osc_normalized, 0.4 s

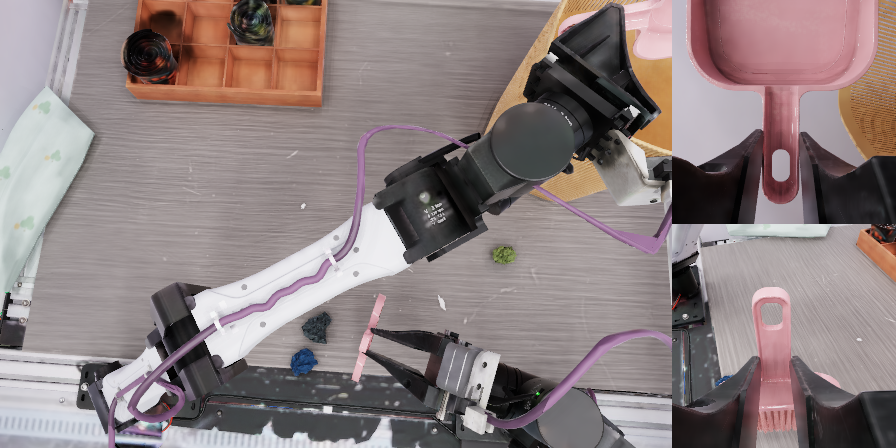R 117 -51 218, 26 96 -5, 97 -26 1, 22. L 427 -236 391, 69 -72 11, -9 -23 -97, 25. Camera 161 -1 751, 18 1 -98, 7 -100 0

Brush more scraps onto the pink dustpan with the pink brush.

[0.000, 0.000, 0.000, 0.000, 0.000, 0.000, 1.00, -0.064, 0.044, 0.045, -0.845, 0.923, -0.107, 1.00]
